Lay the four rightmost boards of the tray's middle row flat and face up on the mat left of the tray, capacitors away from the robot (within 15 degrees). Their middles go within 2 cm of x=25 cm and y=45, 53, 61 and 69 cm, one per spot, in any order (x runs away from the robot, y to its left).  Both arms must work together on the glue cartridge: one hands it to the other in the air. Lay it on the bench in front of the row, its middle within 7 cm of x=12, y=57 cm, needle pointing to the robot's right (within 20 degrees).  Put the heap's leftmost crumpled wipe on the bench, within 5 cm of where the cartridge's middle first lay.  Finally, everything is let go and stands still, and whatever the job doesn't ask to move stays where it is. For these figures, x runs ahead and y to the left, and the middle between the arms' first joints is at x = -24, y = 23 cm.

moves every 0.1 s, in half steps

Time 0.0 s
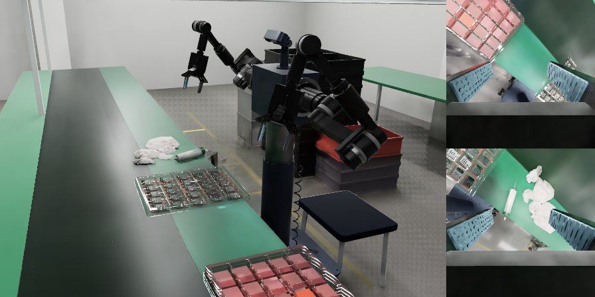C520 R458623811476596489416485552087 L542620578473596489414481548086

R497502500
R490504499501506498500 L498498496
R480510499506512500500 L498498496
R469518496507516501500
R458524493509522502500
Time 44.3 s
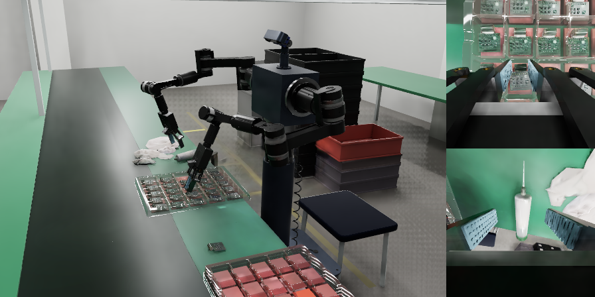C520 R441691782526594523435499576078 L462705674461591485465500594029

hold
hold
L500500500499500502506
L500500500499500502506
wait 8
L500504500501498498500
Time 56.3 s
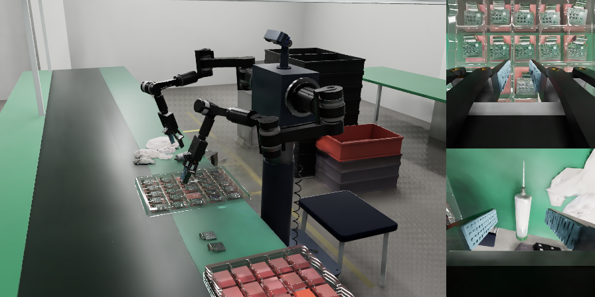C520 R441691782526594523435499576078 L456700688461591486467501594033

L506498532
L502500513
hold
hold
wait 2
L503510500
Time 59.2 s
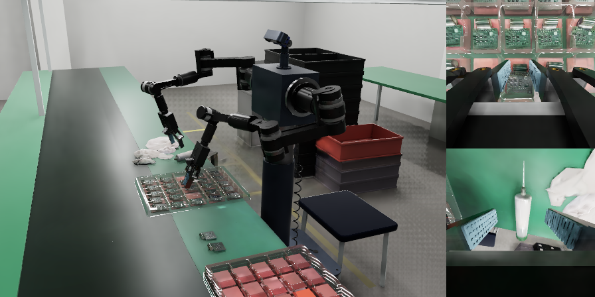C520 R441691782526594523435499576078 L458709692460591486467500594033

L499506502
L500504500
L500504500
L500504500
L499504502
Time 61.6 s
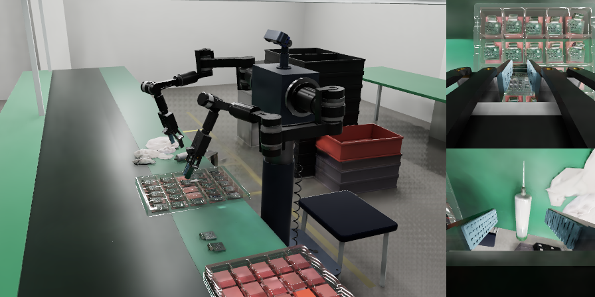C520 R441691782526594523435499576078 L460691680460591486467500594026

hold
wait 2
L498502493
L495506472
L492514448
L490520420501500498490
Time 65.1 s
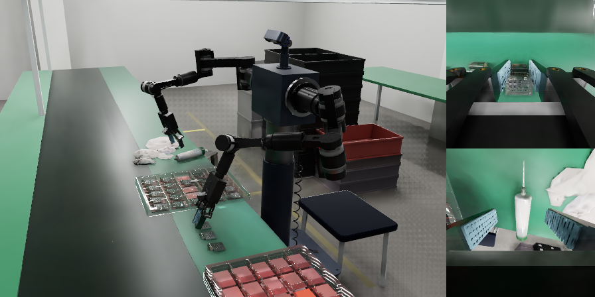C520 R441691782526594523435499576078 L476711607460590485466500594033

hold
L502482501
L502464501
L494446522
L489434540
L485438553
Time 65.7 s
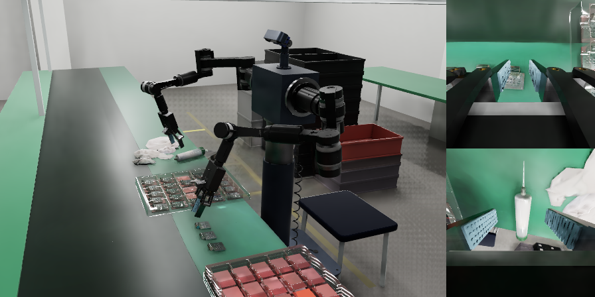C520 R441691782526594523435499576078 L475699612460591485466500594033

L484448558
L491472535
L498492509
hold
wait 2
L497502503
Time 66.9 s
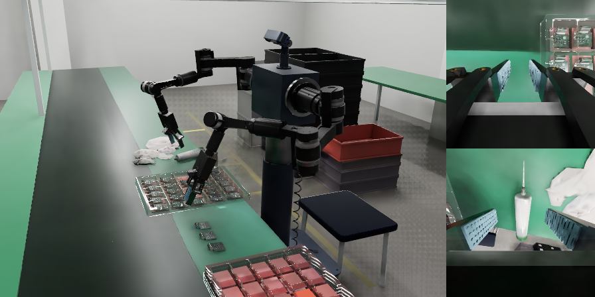C520 R441691782526594523435499576078 L464696629459590485466499594033

L447514597503502505500
L449514610
L455512625503502503500
L459510635506502505500
L470510641505502507500
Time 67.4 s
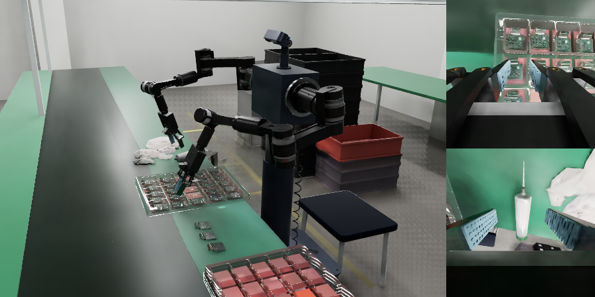C520 R441691782526594523435499576078 L451699660455588488465494594033

L478508643503502505500
L488504644505502504500
L498500636505502504500
L506498624505502504500
L510498610505502504500
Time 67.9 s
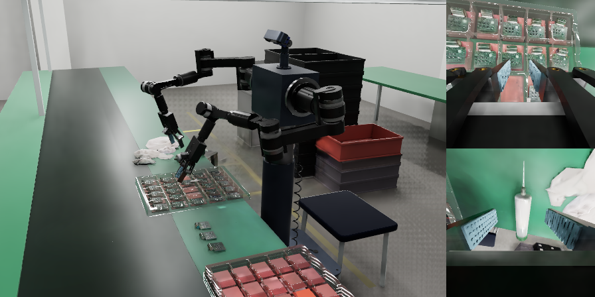C520 R441691782526594523435499576078 L449700695451587492466489593033

L510496589505502504500
L510496565
L507498538
L504498517
L502500504
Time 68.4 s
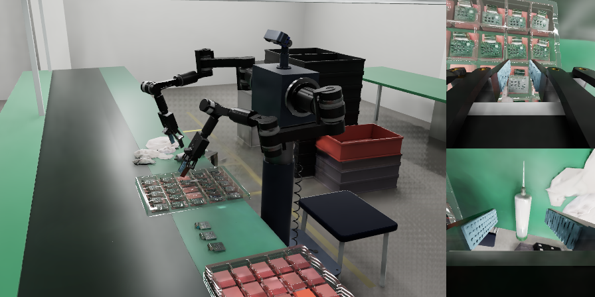C520 R441691782526594523435499576078 L451699706450586494467487593033

hold
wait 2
L502510501
L503528503500504500500
L503530503500506500500
L503516500
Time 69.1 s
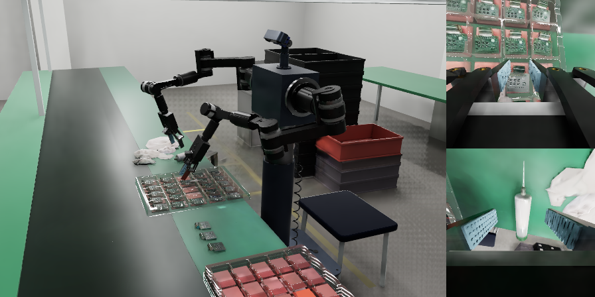C520 R441691782526594523435499576078 L452704707450586495469487594033

hold
hold
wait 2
L497500497502502501500
L497500495502504501500
L497506495
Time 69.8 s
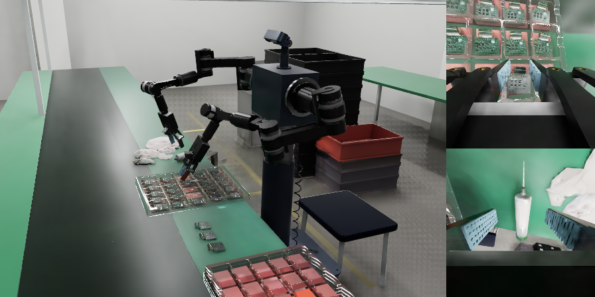C520 R441691782526594523435499576078 L452704707449586497471486595033

L498510499
L502510501
L502506501
L500506500
L499506502
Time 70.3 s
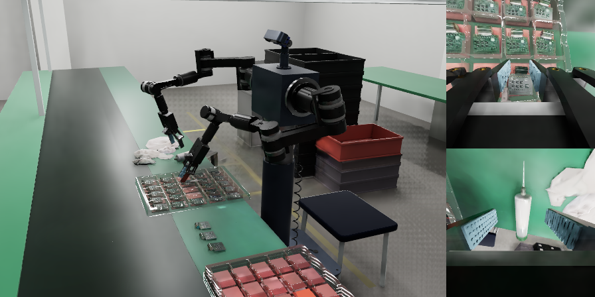C520 R441691782526594523435499576078 L451706706449586497470486594033

L499506502
L500506503
L500506503
hold
L500502500
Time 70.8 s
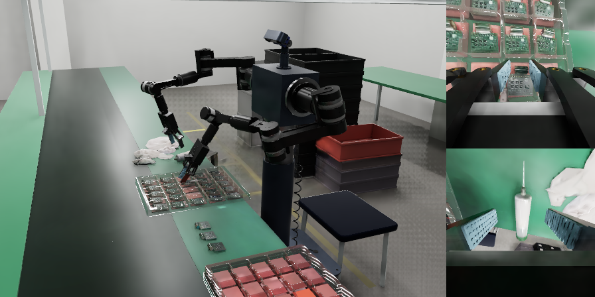C520 R441691782526594523435499576078 L451708706449586497470486594033

L500504500
L500504500
L500504500
L500504500
L500506500
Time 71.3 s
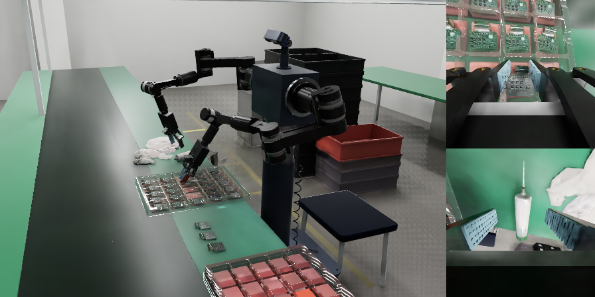C520 R441691782526594523435499576078 L451709706449586497470486594033

L500506500
L500504500
L500504500
hold
hold
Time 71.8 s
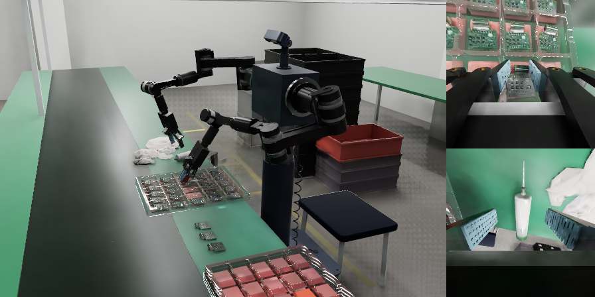C520 R441691782526594523435499576078 L451710706449586497470486594033

hold
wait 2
L500500500500500500485
L500500500500500500485
L500500500500500500491
L500500500500500500492
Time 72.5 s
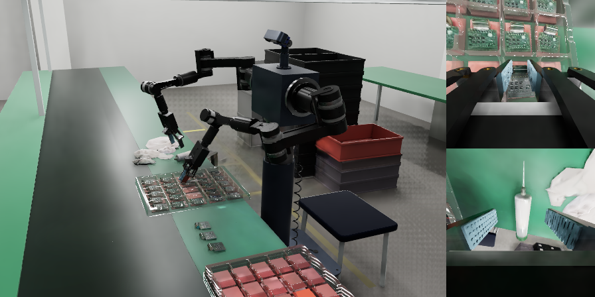C520 R441691782526594523435499576078 L451710706449586497470486594027

L500500500500500500492
L500500500500500500492
L500482500
L500466500
L501446487
L504428474
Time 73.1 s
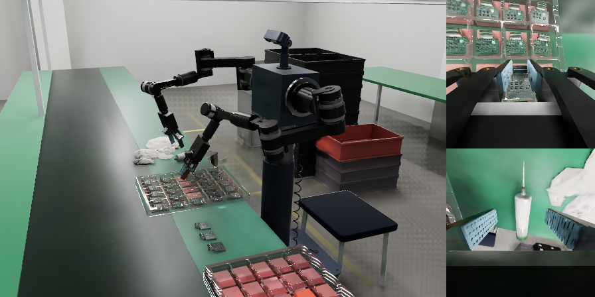C520 R441691782526594523435499576078 L452703707449586497471486595027

L507436456
L509450444
L505474464
L499494489
hold
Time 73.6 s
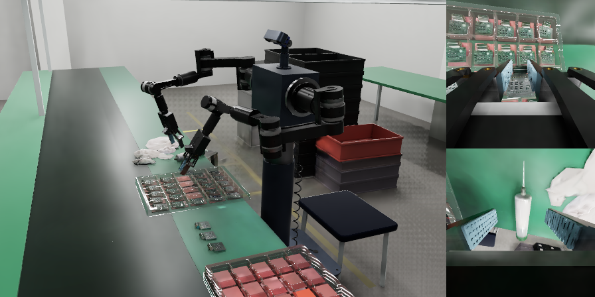C520 R441691782526594523435499576078 L453692697449586496471487595027

hold
hold
hold
L498502493
L495504472
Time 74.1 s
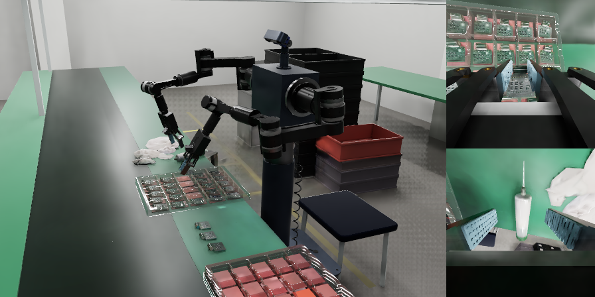C520 R441691782526594523435499576078 L453692697449586497471486595027

L493508444
L491512416
L494516394501498498490
L500516378
L510516370501496498490
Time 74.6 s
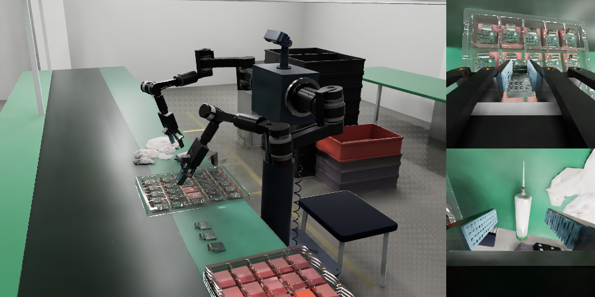C520 R441691782526594523435499576078 L452696671449586497471486594027

L519516365
L528514365500496500490
L538512371500494500490
L544510382
L547508398499496502490
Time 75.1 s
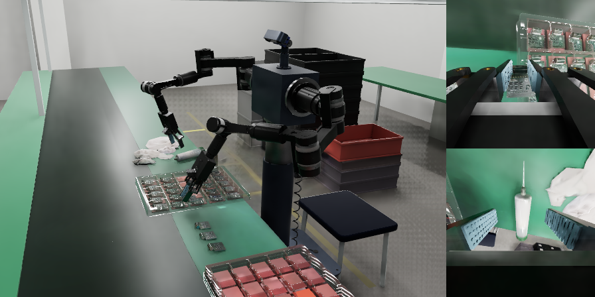C520 R441691782526594523435499576078 L462699639449586496468486594027

L545504415
L541502432
L532502451500496500490
L519500472
L505500488
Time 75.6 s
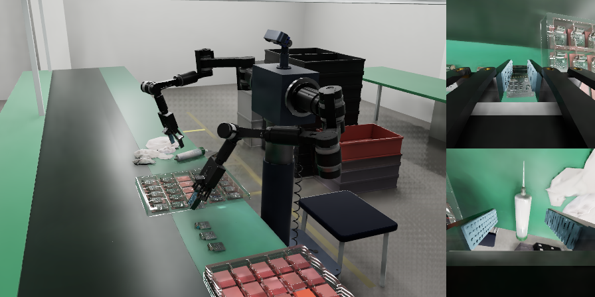C520 R441691782526594523435499576078 L470700626449586495466486593027

hold
hold
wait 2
L502508501
L502514501
L501518498
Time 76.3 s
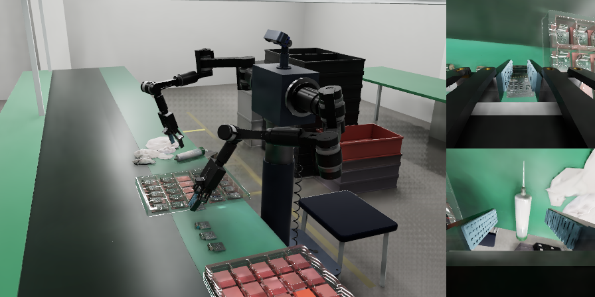C520 R441691782526594523435499576078 L470702625449586495466486593027

L501522498
L500524500
L500524500
L502520501
L502518501
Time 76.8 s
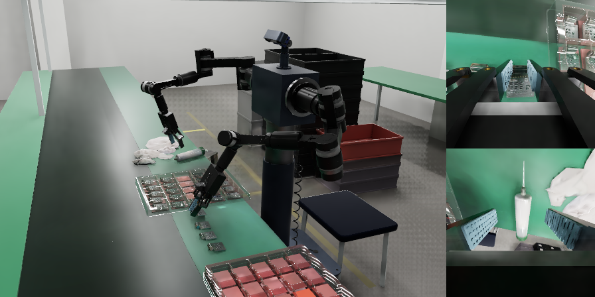C520 R441691782526594523435499576078 L470708625449586494466486593027

L500514500
L500510500
L500510500
L500510500
L500506500500500500514
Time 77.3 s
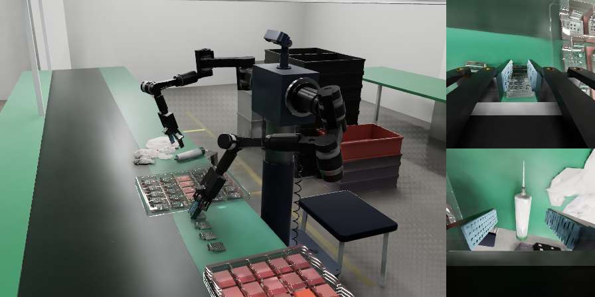C520 R441691782526594523435499576078 L470710625449586494466486593027

L500500500500500500507
L500500500500500500505
hold
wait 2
L500482500
L500464500
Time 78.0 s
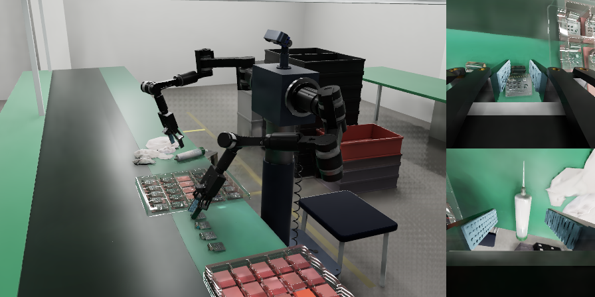C520 R441691782526594523435499576078 L470708626449586495466486593034

L504454517
L509450532
L507470522
L500492506
hold
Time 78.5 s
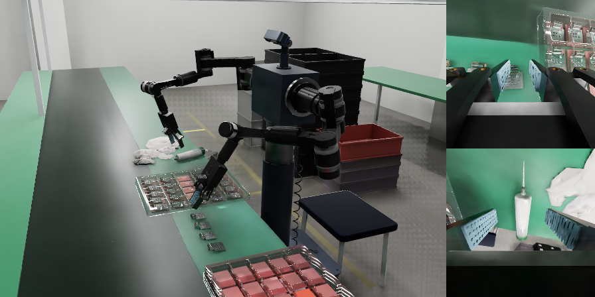C520 R441691782526594523435499576078 L471700629449586495467486593034

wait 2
R508540512
R529614533
R538624539
R523560523
R506512505
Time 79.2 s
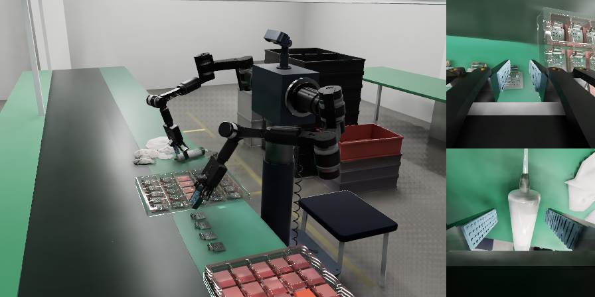C520 R446710787526594522436500576078 L471700629449586495467486593034

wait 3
R500502500
R499502502501502498500
R500504503
R500506503
R500504500500502500460
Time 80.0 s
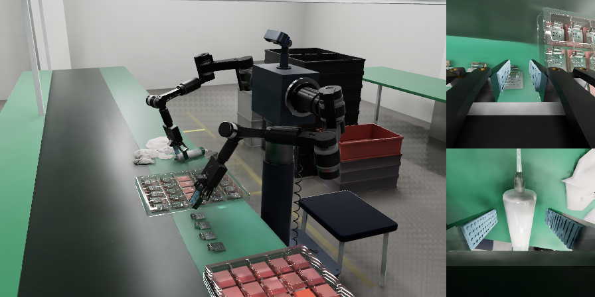C520 R446711788527594523437499577073 L471700629449586495467486593034

R500500500500500500460
R500500500500500500465
R501500498500500500485
R500500500500500500491
R500502500500500500491
R500500500500500500491
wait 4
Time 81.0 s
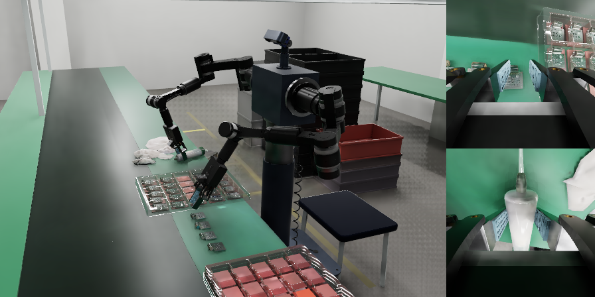C520 R446711788527594523436499577043 L471700629449586495467486593034

R500492500 L502494507504494498540
R500482500 L504486514508486497540
R501460496 L505472531512476495532
R501440493 L506460545515470495512
R504438480500510500490 L505452552517470493500
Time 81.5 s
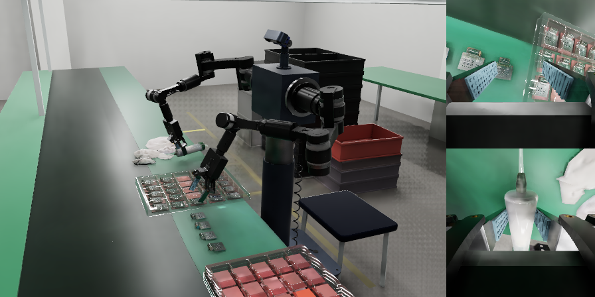C520 R446701786527594522438499578043 L473694636454589494447478582076

R508442467500520500490 L505450552517470493500
R510450455500526500490 L506452551517470493500
R512458450500530500490 L508452552517468493500
R515460447500530500490 L506452553517468493500
R515460444499530502490 L505452552517470493500
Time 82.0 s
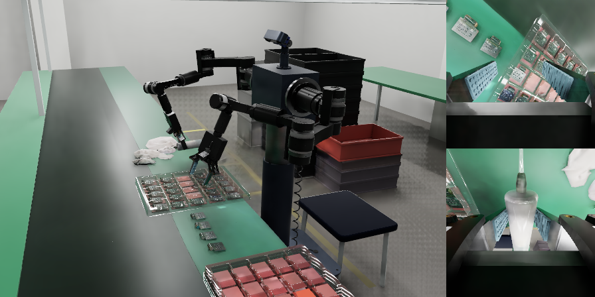C520 R450689774532594514463499593043 L475681650462593496422471556076

R515460444497530500490 L506452551517470493500
R513460445498532499490 L508452552517470493500
R513460445500532500490 L508452552517468493500
R513460445500530500490 L508452552517468493500
R513460445500530500490 L508452552517470493500
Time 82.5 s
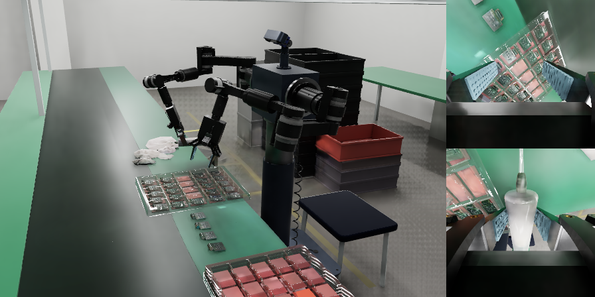C520 R454678759534594503494499600043 L477668664470595501408470524076

R513460445500530500490 L506452551518470495500
R513460445497530500490 L506452551518468495500
R513460445497530500490 L508452552517468493500
R515460447500530500490 L508452552517470493500
R515460444500530500490 L508452552517470493500
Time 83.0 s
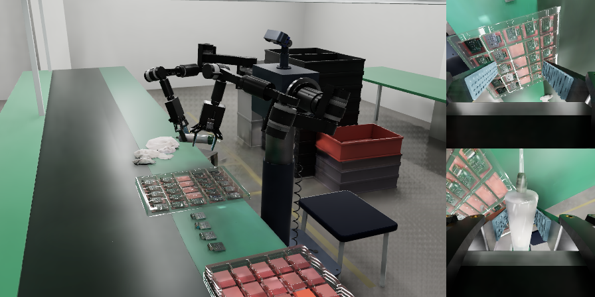C520 R457668744534594492525499597043 L479655677474596508404475489076

R513460445500530500490 L506452551517468493500
R513460445499530502490 L506452551517468493500
R513460445499530502490 L508452552517470493500
R513460445500530500490 L508452552518468495500
R513460445500530500490 L506452551518468495500
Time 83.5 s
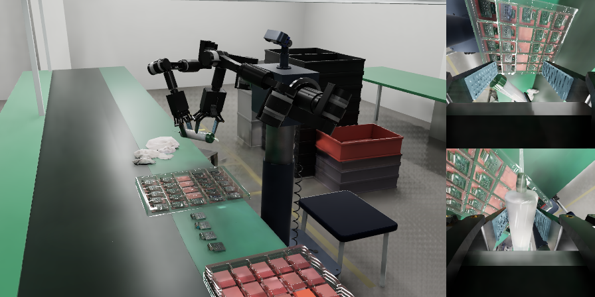C520 R461657729529594483554499584043 L481642691477596516412486455076

R513460445499530502490 L506452551517470493500
R513468455499526502490 L506460542517470493500
R510474464500520500490 L504468535517468493500
R507480474500512500490 L503478524512476495500
R504488483499506502490 L502488515510484498500
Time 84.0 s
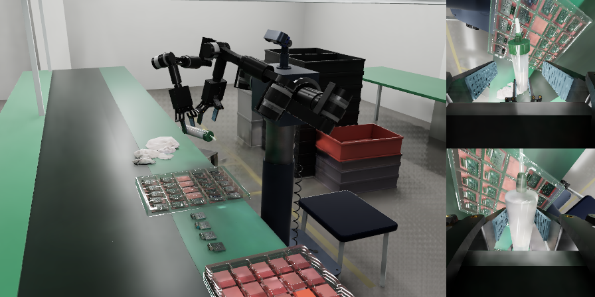C520 R463650720525594477569499573043 L482634700477595523426498433076

R501494493 L500494506506490500500
R501498498
hold
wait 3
L483534504
L460600513
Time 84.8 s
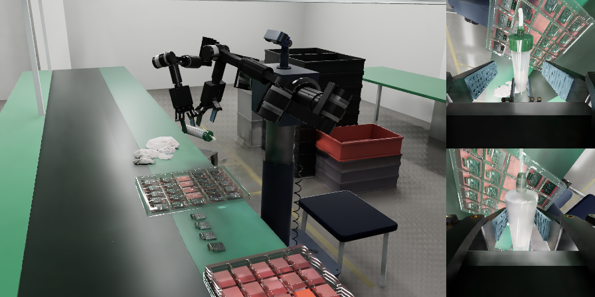C520 R464650719524594477570500572043 L479639702476594524429500430076

L464612517
L486558509
L497512503
hold
hold
hold
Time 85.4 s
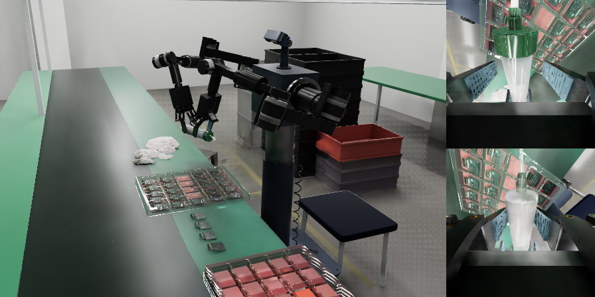C520 R464650719524594477570500572043 L476650703477594524429500430076

L500500500500500500460
L500500500500500500460
L500500500500500500469
L500500500500500500489
L498500499500500500491
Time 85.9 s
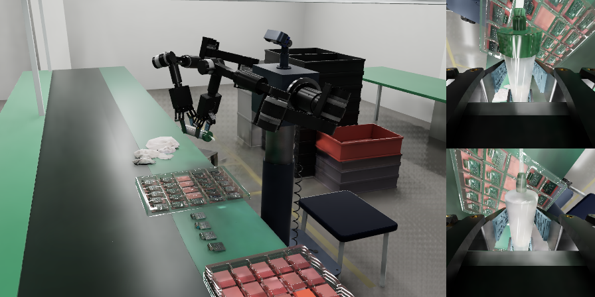C520 R463650718524594476571500571043 L477650704477594525429501430043

L500500500500500500491
L500500500500500500491
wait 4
R500500500500500500523
R500500500500500500523
R499500502501502498519
R497502500500502500505
